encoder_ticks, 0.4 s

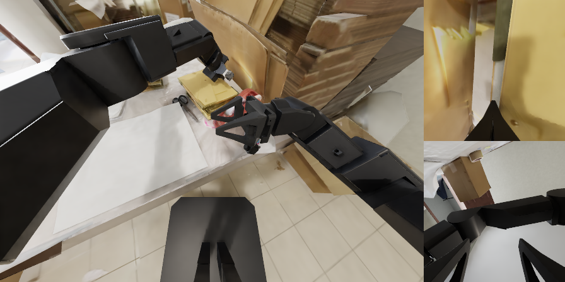R joints -32 36 45 -120 91 -27 -39, 376 6 243, -16 99 0, -93 -15 34, 59. L joints 80 -4 -81 45 -29 -51 18, 762 -33 105, 37 -45 -82, -49 65 -58, 0. Torso joints 94. Base. Camera 217 24 438, 50 -1 -86, 0 -100 2
1681,2457,2556,684,3079,1742,1609,59,2953,2001,1122,2564,1722,1466,2256,0,94,0,0,2048

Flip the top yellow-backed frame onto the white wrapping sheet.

1681,2457,2556,684,3079,1742,1609,60,2956,1951,1140,2648,1752,1396,2227,0,94,0,0,2048
